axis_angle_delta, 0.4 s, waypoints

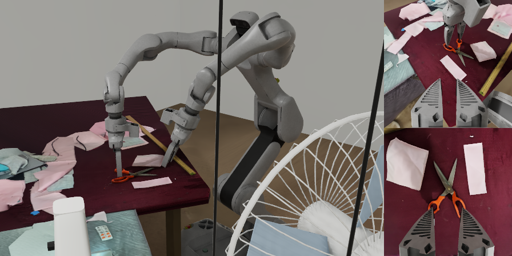R 576 -143 36, 0 0 -100, 38 93 0, 82. L 462 77 130, 24 -34 -91, -82 -57 0, 46. Base. Camera 1247 1398 828, -53 -78 -34, -83 56 0

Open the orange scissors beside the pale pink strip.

right position: -0.5 0.1 -0.6; rotation: 0.21 0.95 0.22 0.7; gripper: 8.2
left position: 0.0 0.0 0.0; rotation: 0.54 -0.25 0.81 0.1; gripper: 4.8
base: 0.0 0.0 0.0
